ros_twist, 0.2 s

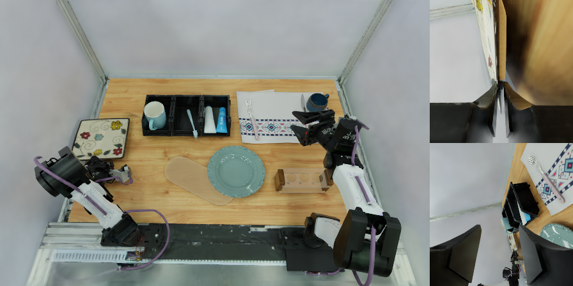R 348 -255 217, 89 33 -31, -29 -11 -95, 54. L 283 493 34, 93 10 -36, -37 -1 -93, 9. Camera -172 10 947, 51 2 -86, 2 -100 -1

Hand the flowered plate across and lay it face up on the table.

right_twist: {linear: {x: 0.000, y: 0.000, z: 0.000}, angular: {x: 0.00, y: 0.00, z: 0.00}}
right_gripper: {position: 0.055}
left_twist: {linear: {x: 0.002, y: 0.001, z: 0.002}, angular: {x: 0.02, y: -0.01, z: -0.01}}
left_gripper: {position: 0.000}
